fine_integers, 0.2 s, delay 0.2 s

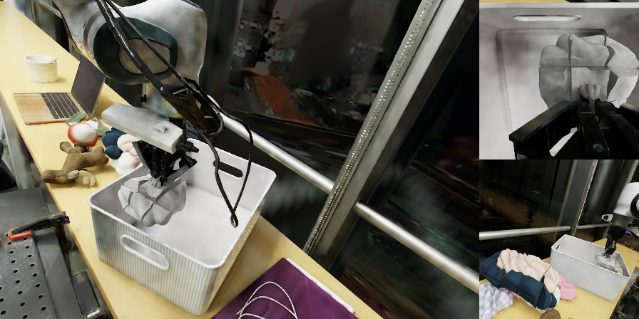R 519 24 179, -2 0 -100, -49 87 1, 10. Camera 302 -410 540, 61 63 -48, 78 -59 22
51898,2407,17902,7971,-30208,-19,1039

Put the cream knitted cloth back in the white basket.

52749,2304,11292,8147,-30302,47,3
